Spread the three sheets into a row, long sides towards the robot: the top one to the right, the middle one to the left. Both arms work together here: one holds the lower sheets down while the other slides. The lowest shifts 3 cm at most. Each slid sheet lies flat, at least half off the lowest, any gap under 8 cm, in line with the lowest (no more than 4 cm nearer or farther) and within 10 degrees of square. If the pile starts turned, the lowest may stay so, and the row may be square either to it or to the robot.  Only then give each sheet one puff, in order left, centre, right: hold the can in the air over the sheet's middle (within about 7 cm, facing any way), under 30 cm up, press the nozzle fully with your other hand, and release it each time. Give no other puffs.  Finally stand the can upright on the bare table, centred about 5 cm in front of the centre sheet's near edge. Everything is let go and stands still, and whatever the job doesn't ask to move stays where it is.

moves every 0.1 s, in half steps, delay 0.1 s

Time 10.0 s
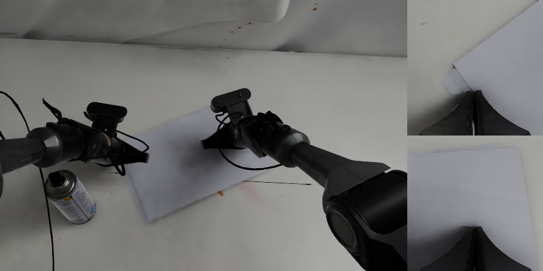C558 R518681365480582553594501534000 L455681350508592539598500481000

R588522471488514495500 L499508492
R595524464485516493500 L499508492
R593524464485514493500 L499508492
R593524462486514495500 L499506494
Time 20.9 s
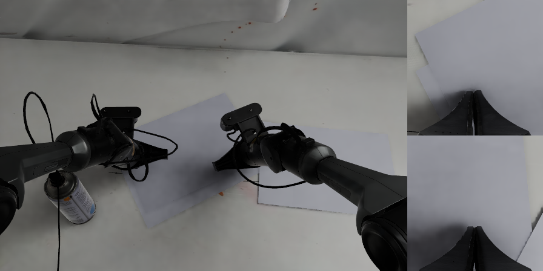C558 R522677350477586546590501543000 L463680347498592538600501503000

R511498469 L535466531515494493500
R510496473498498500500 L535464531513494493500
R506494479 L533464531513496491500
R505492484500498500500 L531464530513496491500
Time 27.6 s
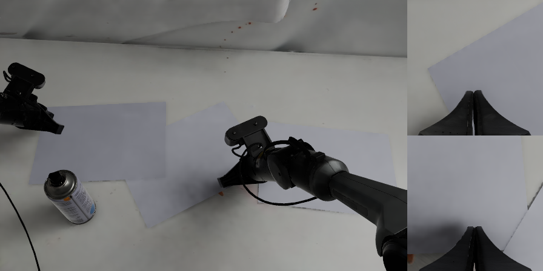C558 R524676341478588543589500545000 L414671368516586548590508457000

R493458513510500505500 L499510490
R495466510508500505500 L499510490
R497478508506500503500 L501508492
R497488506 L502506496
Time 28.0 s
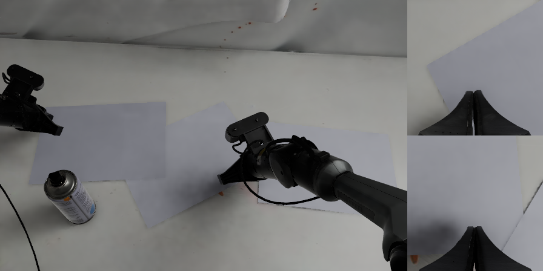C558 R523672342477586546589500545000 L414672367516586548590507457000

R496494504 L502504498
R498496504
R498496504
R498496502
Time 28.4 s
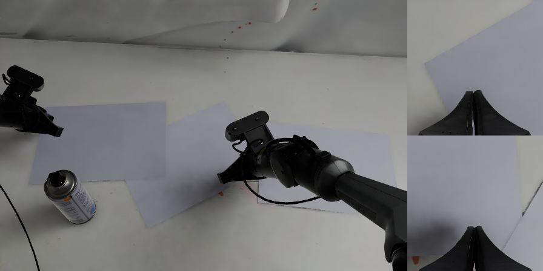C558 R523671342476586546589500545000 L414672367517587547590506457000

hold
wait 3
L519498512498496502500
R502498498 L540494523498492502500
R502504498 L561492537500488502500
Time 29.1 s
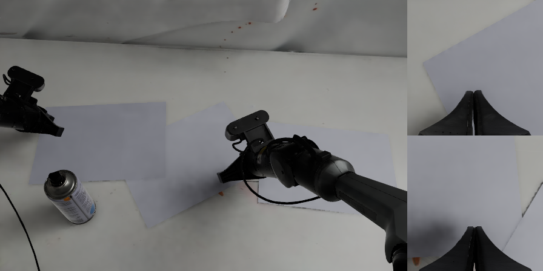C558 R523671342476585547589500545000 L416672367516587546591505459000

R502508498498502500500 L574490546504486504500
R502514496496502498500 L572488546506486503500
R503518494494500499500 L574492544508486501500
R503522494494500497500 L576494544510488499500
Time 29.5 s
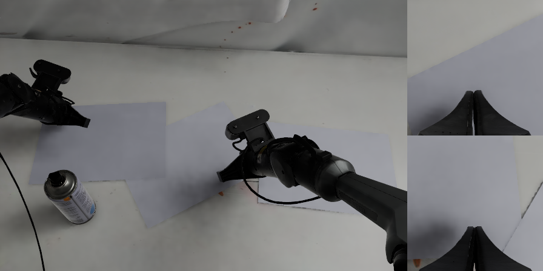C558 R523670343476585547590501544000 L428672372512588546594505465000

R503526494494500497500 L580494543510488499500
R503530494492500497500 L584496539510490497500
R503530494492500497500 L585498537512490497500
R503528494494500497500 L583498535512492497500
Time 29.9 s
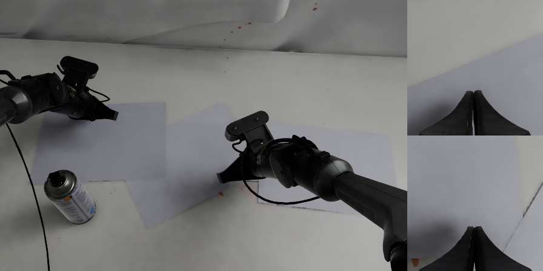C558 R523672342477586546589501545000 L441674377510587548596504472000

R504528496494500497500 L587500531512494495500
R504528496494500497500 L589500529513494493500
R502528496494500497500 L591502526513496491500
R502524496494500497500 L584500523511496491500
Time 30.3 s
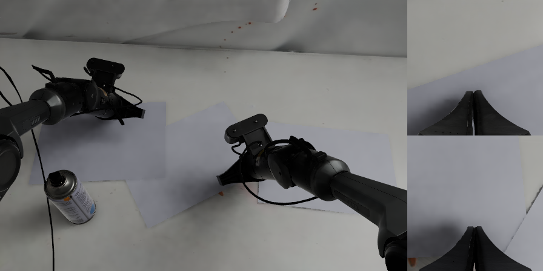C558 R523675342477587544590501545000 L455677379511586551597502476000

R502524496494500497500 L578498520511498491500
R503532494492500497500 L552502516508500495500
R505540492490500495500 L529506512506502498500
R507542489490500495500 L513510509504502500500
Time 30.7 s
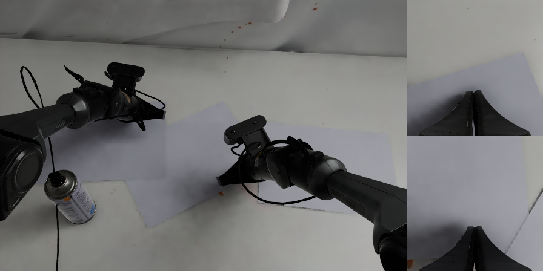C558 R523677342478588543590501545000 L463680380512585551597500478000

R505538490492500495500 L509510509504502500500
R505532490492500495500 L509512507502502502500
R505526490494500497500 L506518503
R505520492494500497500 L506518501
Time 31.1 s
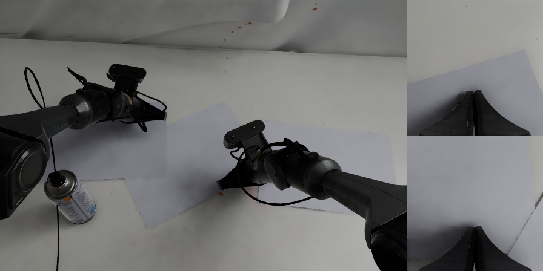C558 R524680341479589541590501544000 L463681381512585552598500478000

R503518494 L506520498
R503518494 L506520496
R503516494 L506520496
R505516494 L505520494
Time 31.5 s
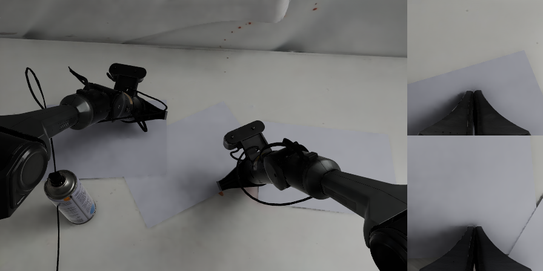C558 R524681341479589540590501544000 L463681381512584553598500478000

R503512494 L505520494
R503508494 L505520490494504502500
R503508494 L507518483494506502500
R504508496 L506518471492512503500
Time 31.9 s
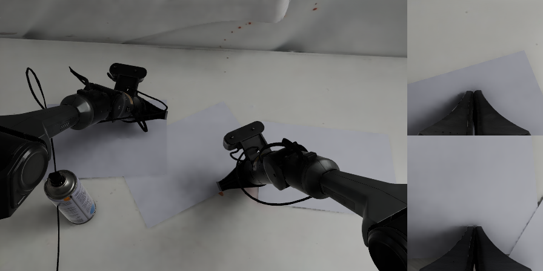C558 R524682341480589540590501544000 L464681381512584554597500477000

R504508496 L507518459490516503500
R502506496 L506520447486520505500
R502506496 L503520440484522505500
R502506496 L499518446486518505500
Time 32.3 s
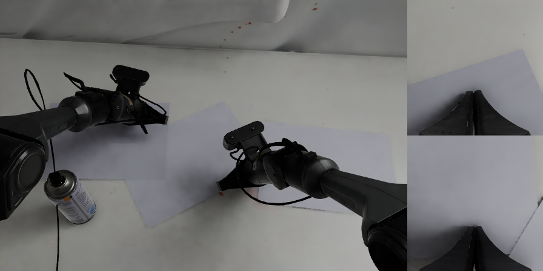C558 R524682341480590540590501544000 L465681378517584552595501468000

R502506496 L498518454486512503500
R502506496 L495518464488506503500
R502506496 L493518468488504501500
R500494500502500500500 L496508474492502501500
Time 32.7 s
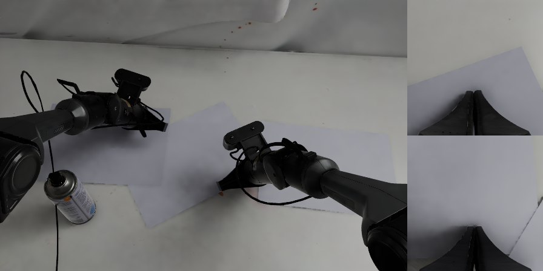C558 R524682341480590540590501544000 L466681375519585550593501463000

R500482502504500502500 L496496478494502501500
R499468506506500503500 L497482484498500500500
R495452510510500505500 L499466490502500498500
R493446511513500507500 L500458496
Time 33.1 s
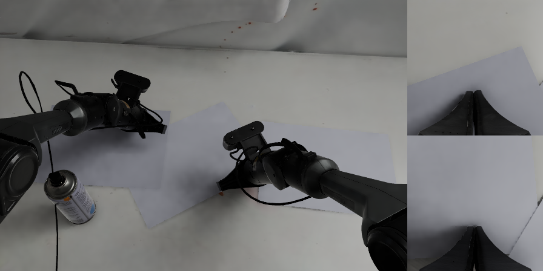C558 R524681341480590539590500544000 L466681373519586548593501462000

R491440513515500509500 L502450504508500497500
R493448513513500507500 L503452510510500497500
R493460513511500507500 L501458512510500497500
R493466511508500505500 L501466510508500497500
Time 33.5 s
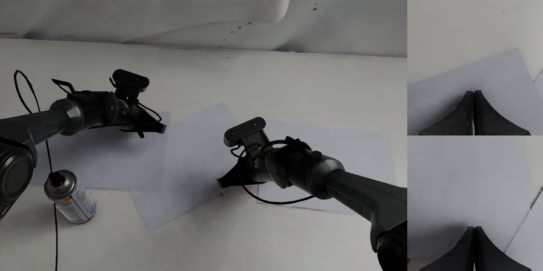C558 R524677341479589542589500545000 L466679372519586548593500462000

R493468511508500505500 L501468510508500497500
R495468510508500505500 L501468510508500497500
R493468511510500505500 L501468510508500497500
R495474510508500505500 L501474508506500498500
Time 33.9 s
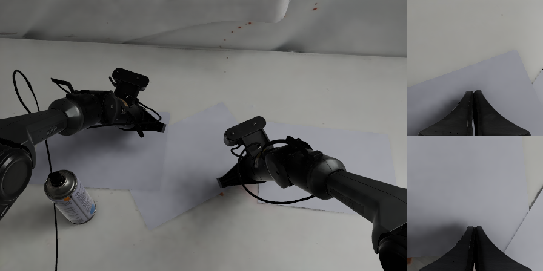C558 R523675341478588543589500545000 L466677373520585549593500462000

R497484508506500503500 L501484506
R496492504 L500492504
R498496502 L500496502
hold
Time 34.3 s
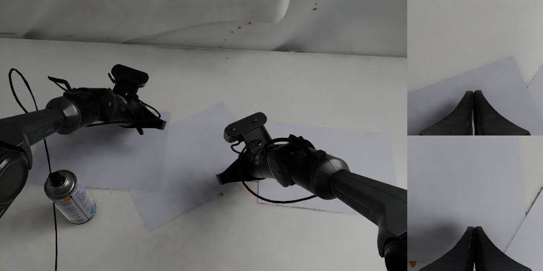C558 R523673342477586545589500545000 L466675373520584550592500462000

hold
hold
hold
R477488494506494505514 L484476495500494496500
R455474490515490509512 L467450489499490492500
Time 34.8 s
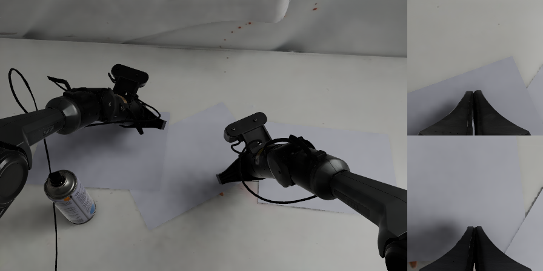C558 R523673342477586545589500545004 L466674373521584550593500462000

R439464487521486510508 L456436484497486488500
R426462482521482512513 L456434476495486486500
R426462480521482514513 L457436469493488485500
R428464480521482512506 L461438467493490483500
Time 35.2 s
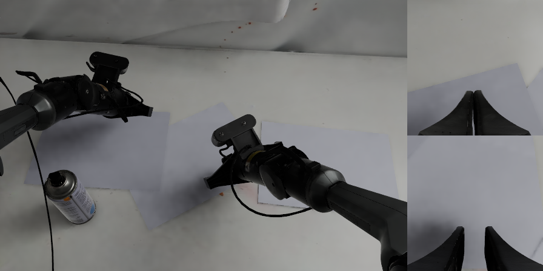C558 R512667340467578552585501552024 L459661371523582552595493470000

R428466476521482514514 L465436467492492481500
R425466472521480514514 L469434464494492480500
R425466470521480514507 L471434464494492478500
R425466468519480514515 L477434462496494476500
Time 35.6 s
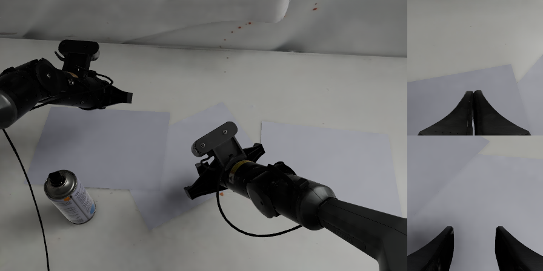C558 R500662336455569557579501561038 L453648367529580553595481476000

R423468464519480516514 L479432462496496476500
R425470462519480516507 L483432461498498476500
R424472458517480517515 L487432463500500474500
R424474454517480517515 L489430465502502472500
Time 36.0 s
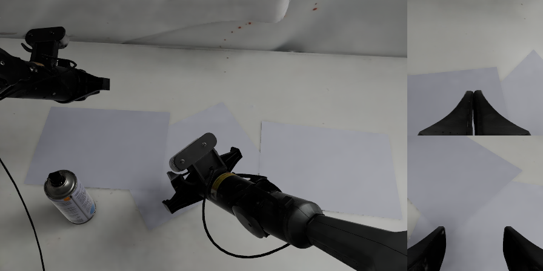C558 R488657330443558558572501569059 L448635362538574555593469479000

R424478452515480517507 L493432464501504470500
R423484448515480517515 L495434464501506470500
R425490446513480515515 L499436468504506472500
R427496444513480515508 L499434470506508471500
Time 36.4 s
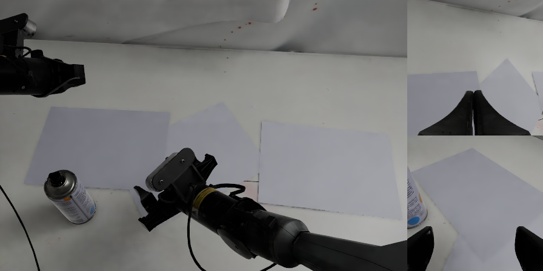C558 R475652322431546556564501577079 L446623357550566556586454477000

R451502462509486509500 L502456480504506482500
R451506464509488509517 L502458482504508482500
R442508459509486509516 L499452484506508477500
R436508457509484511508 L500446482508510475500
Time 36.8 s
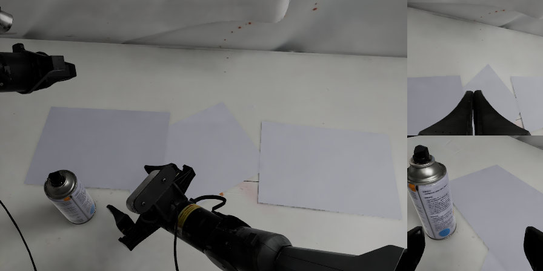C558 R466651315424538553557501582096 L445615354558558558580445474000

R447504464507488509500 L503456486506508481500
R450502484507492507500 L503462488507508483500
R452504498504494506500 L501468488507506485500
R452508504504496504500 L499472490507506487500
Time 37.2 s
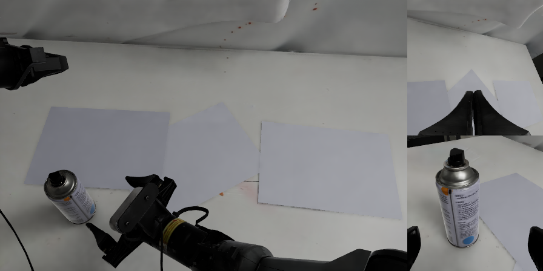C558 R459652310419533549552501585097 L445609353565549558573439470000

R458510504 L501476490505506488500
R464508501504496502500 L503482492503506490500
R470506503 L503486492501506492500
R474506502 L503488494501506492500
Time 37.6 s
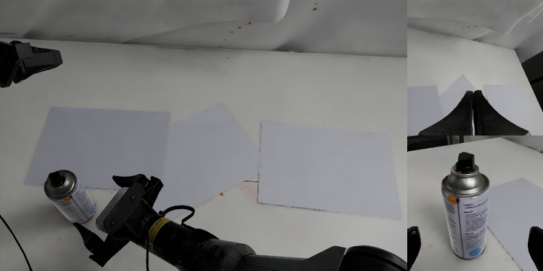C558 R454653311418532548551501586097 L444606352568544558570436468000

R474506502502496502500 L501488494503506492500
R474508500 L501486494503506494500
R476508500 L503488494501504494500
R482506498 L504492496500504496500
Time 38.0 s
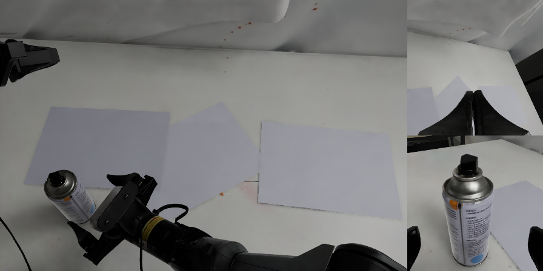C558 R451654312418530548550501586097 L444604351570541558567434466000

R486504497 L504494498
R490506499 L504496498
R492506499 L504496498
R492506499 L504496498
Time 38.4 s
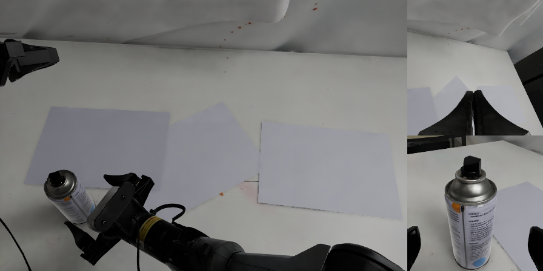C558 R450654312417530548550501586097 L444604351570541558567434465000

R492506499 L502496500
R492504499 L502498500
R496502498
hold
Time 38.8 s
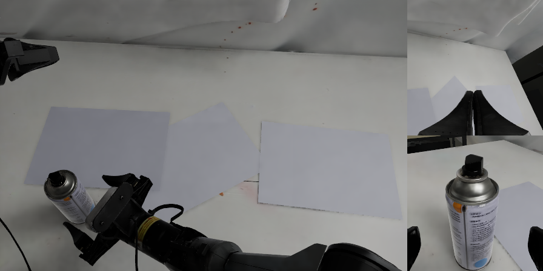C558 R449654311417530547550501587097 L444603351571541557566434465000

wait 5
R485506507
R469512517
R458514524
R460516521
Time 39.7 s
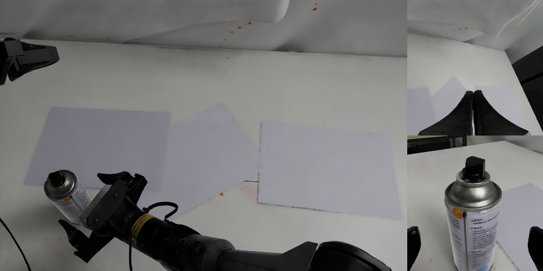C558 R444656314417530547550501587097 L444603351571541557566434465000

R465514519
R471512516
R477508512
R483506509500500500495
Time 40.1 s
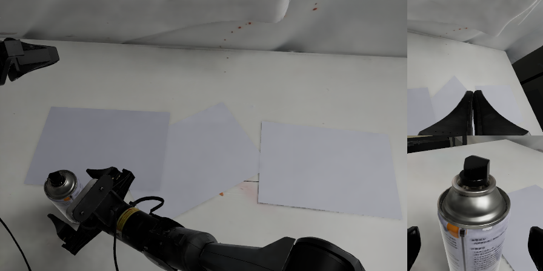C558 R439658317417530547550501587097 L444603351571541557566434465000

R485506509500500500495
R485504509
R487504509
R487504507
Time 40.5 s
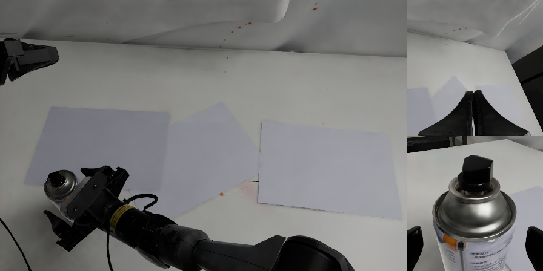C558 R437659318417530547550501587092 L444603351571541557566434465000

R490504505
R496502504
hold
hold
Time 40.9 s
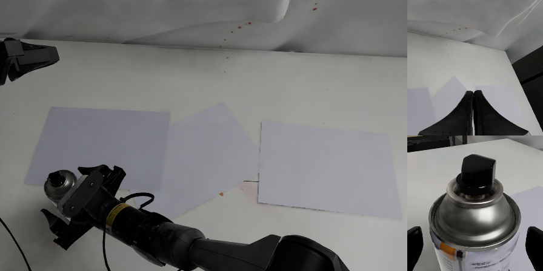C558 R436660319417530547550501587092 L444603351571541557566434465000

hold
R500500502500500500460
R500500500500500500460
R500498500500500500460
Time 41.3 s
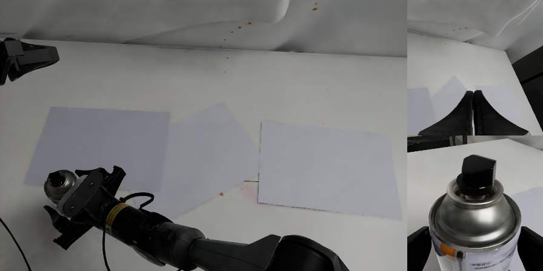C558 R435659319417530547550501587060 L444603351571541557566434465000

R500500500500500500460
R500500500500500500460
R500500500500500500460
R502472500 L502502504494496495500
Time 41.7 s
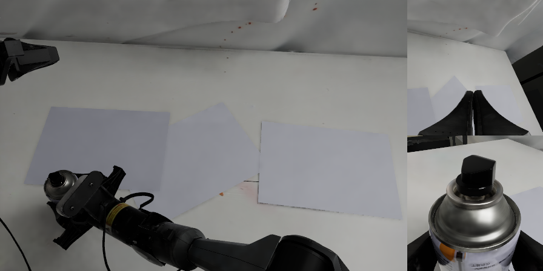C558 R435659319417530547550501587060 L444603351571541557566434465000

R504444500 L507504507487492489500
R505424514502504502490 L507508511481488486500
R505402530505506508490 L509514513479486484500
R502384542507508511490 L507516517479486486500
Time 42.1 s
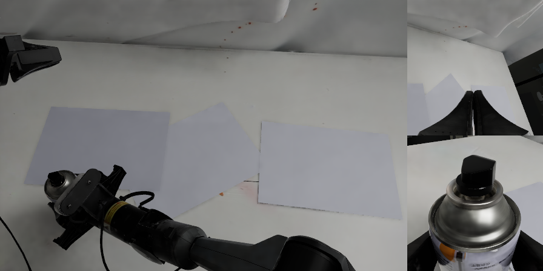C558 R436657318419536546549500587060 L446604351572541556562426474000

R506394566509514515490 L504522520479484488500
R511412585509518517490 L502528522479482488500
R514430597511520517490 L500530522479482488500
R512450573509514513490 L496524520485484493500
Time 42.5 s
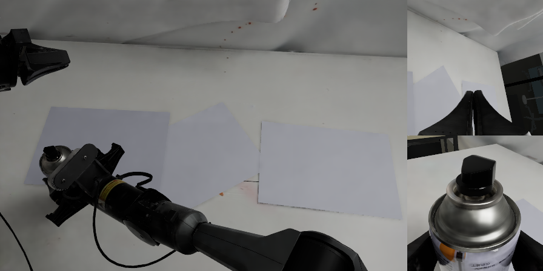C558 R437647329421531553556500583060 L448607352574542554556418486000

R512464571509514511490 L496528520483484493500
R513466577507514511490 L498532520481484494500
R513462583509516511490 L498536520479484492500
R516458571509514511490 L496532518484486495500
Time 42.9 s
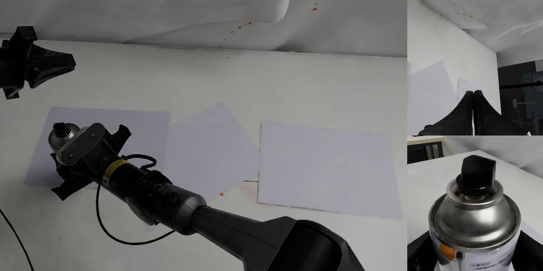C558 R438648340424529558561500579060 L449610353574543552551414498000

R515456563509512513490 L496530518486486497500
R513456555509510513490 L495528516488486499500
R512458549509510511490 L495528516490488499500
R512458545509508511490 L493528515490488501500
